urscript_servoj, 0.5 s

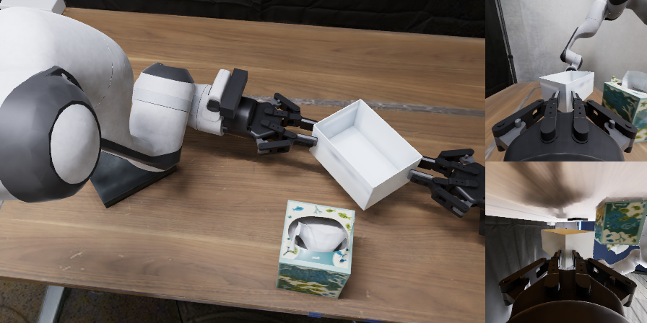R joints -34 40 2 -114 72 84 -19, 525 -285 131, 25 97 -1, -97 25 2, 24. L joints 2 52 -13 -94 -80 97 101, 587 -89 129, -18 -98 -3, -98 18 -4, 25. Camera 88 -16 796, 54 5 -84, 10 -100 0
servoj([-0.5950, 0.7008, 0.0383, -1.9958, 1.2635, 1.4659, -0.3355]) # right
rq_move(182) # right
servoj([0.0375, 0.9074, -0.2202, -1.6339, -1.3920, 1.6874, 1.7641]) # left
rq_move(180) # left

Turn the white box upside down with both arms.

servoj([-0.6026, 0.6892, 0.0397, -1.9943, 1.2667, 1.4554, -0.3387]) # right
servoj([0.0377, 0.9131, -0.2279, -1.6095, -1.3494, 1.6306, 1.7025]) # left
